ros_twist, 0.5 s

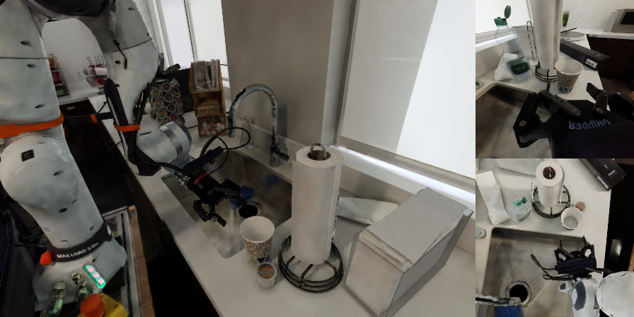R 375 -96 107, 38 -83 -40, -91 -41 -1, 88. Camera 197 -554 564, 35 80 -49, 89 -44 -9

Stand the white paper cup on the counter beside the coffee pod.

twist: {linear: {x: 0.000, y: 0.001, z: -0.001}, angular: {x: -0.01, y: 0.01, z: 0.00}}
gripper: {position: 0.088}
